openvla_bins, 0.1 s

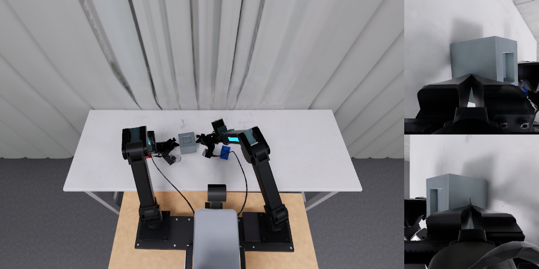R -26 42 1251, -75 20 64, 67 26 70, 0. L -137 59 1238, 71 -7 70, 60 -46 -65, 0. Camera 1132, 0 -53 -85

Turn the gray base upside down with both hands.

125 128 128 129 126 130 0 125 127 128 129 129 128 0
